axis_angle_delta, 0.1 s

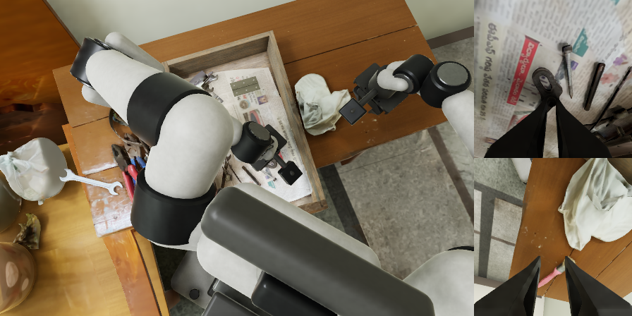R 428 -47 130, 0 0 -100, 35 94 0, 33. L 219 119 24, 1 1 -100, -96 28 -1, 11. Camera -19 54 912, 22 13 -97, 49 -87 0

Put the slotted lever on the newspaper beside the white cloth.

right position: 0.0 0.0 0.0; gripper: 3.4
left position: -0.2 -0.1 0.0; rotation: -0.37 0.75 -0.55 0.8; gripper: 0.0
